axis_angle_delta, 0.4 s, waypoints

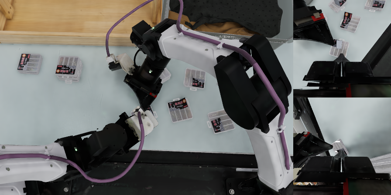R 237 18 30, -43 45 -78, 79 -24 -57, 0. L 176 30 29, 59 -62 -52, -78 -60 -17, 0. Camera 0 -1 708, 36 1 -93, 1 -100 -1

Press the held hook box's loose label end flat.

right position: -1.7 -0.6 1.9; rotation: 0.56 -0.82 -0.13 1.8
left position: -1.0 1.7 -2.3; rotation: 0.88 0.48 -0.08 5.7; gripper: 0.0
